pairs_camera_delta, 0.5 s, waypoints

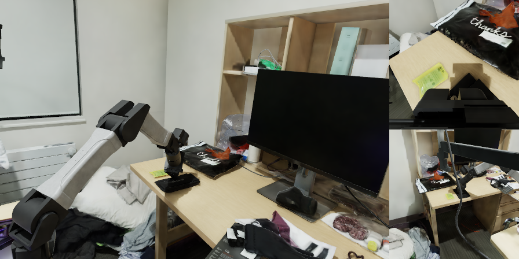R -91 215 1033, 0 52 85, 99 11 -7, 0. Camera 509, 7 -96 -27

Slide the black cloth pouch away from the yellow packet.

position x=+66 y=+25 z=-73 rotation rx=-2.1 ry=-0.1 rz=-0.2
